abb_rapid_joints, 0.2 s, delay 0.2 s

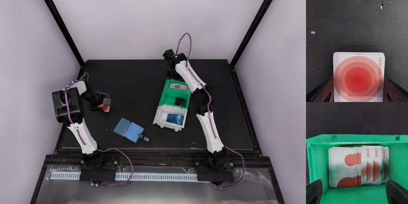R joints 25 144 143 -77 17 39, 500 -129 116, 31 -19 -93, -28 -95 10, 68. L joints 16 113 72 -53 18 108, 336 340 32, 3 -32 -95, -100 3 -4, 53. Camera -182 -3 965, 51 3 -86, 2 -100 -2
T_ROB_R: MoveAbsJ [25.0,144.2,142.9,-76.9,17.4,38.7], vmax, fine, tool0;
T_ROB_R: g_MoveTo 68.0;
T_ROB_L: MoveAbsJ [15.7,112.8,72.2,-53.0,18.4,108.2], vmax, fine, tool0;
T_ROB_L: g_MoveTo 53.1;

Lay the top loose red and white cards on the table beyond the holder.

T_ROB_R: g_MoveTo 68.4;
T_ROB_L: MoveAbsJ [16.0,114.4,71.4,-52.6,18.7,107.1], vmax, fine, tool0;
T_ROB_L: g_MoveTo 47.4;
